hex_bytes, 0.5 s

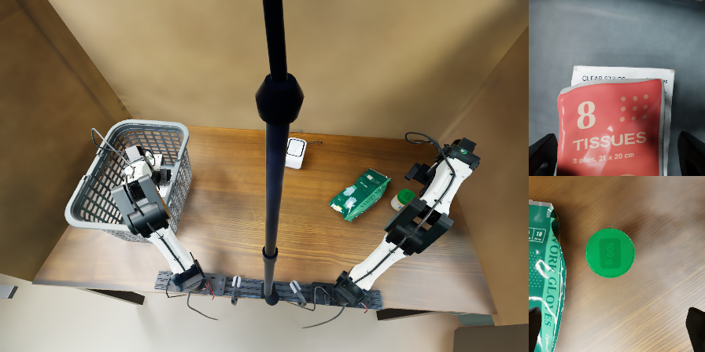R 575 772 455, 18 96 21, 74 1 -67, 101. L -419 905 555, -4 91 40, 100 0 10, 74. Camera 979, 1 84 54, 100 -1 0

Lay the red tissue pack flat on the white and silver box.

80080080080080080000496E7CE5A582386180E457
